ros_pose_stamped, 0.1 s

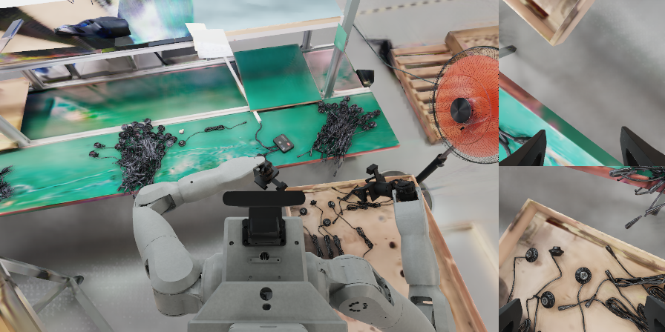R 439 -442 158, 47 48 -74, 58 -80 -15, 89. L 486 -41 134, 16 -16 -98, -71 67 -22, 55. Camera -94 17 1286, 50 2 -87, 0 -100 -3
right_pose: {position: {x: 0.4394, y: -0.4422, z: 0.1579}, orientation: {x: -0.896, y: -0.260, z: -0.313, w: 0.175}}
right_gripper: {position: 0.0894}
left_pose: {position: {x: 0.4863, y: -0.0409, z: 0.1338}, orientation: {x: -0.393, y: 0.913, z: -0.104, w: 0.041}}
left_gripper: {position: 0.0553}

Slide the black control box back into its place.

right_pose: {position: {x: 0.4975, y: -0.3903, z: 0.1650}, orientation: {x: -0.903, y: -0.272, z: -0.297, w: 0.150}}
left_pose: {position: {x: 0.4928, y: 0.0362, z: 0.1424}, orientation: {x: -0.459, y: 0.882, z: -0.092, w: 0.048}}
left_gripper: {position: 0.0563}
